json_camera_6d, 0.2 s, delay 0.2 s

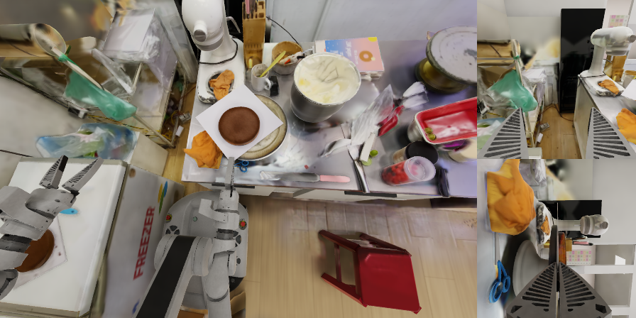R -26 7 646, 8 -95 30, -9 -30 -95, 2. L -513 2 562, 10 -79 60, 99 5 -11, 119. Camera 731, -9 -29 -95
{"right": {"position": [-0.026, 0.007, 0.646], "rotation": [-0.992, -0.050, 0.114, -0.093, -0.304, -0.948], "gripper": 0.002}, "left": {"position": [-0.513, 0.002, 0.562], "rotation": [-0.056, -0.610, -0.790, 0.993, 0.047, -0.106], "gripper": 0.119}}

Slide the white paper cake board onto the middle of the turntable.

{"right": {"position": [0.019, 0.024, 0.637], "rotation": [-0.993, -0.047, 0.108, -0.089, -0.307, -0.948], "gripper": 0.000}, "left": {"position": [-0.513, 0.002, 0.562], "rotation": [-0.056, -0.610, -0.790, 0.993, 0.047, -0.106], "gripper": 0.119}}
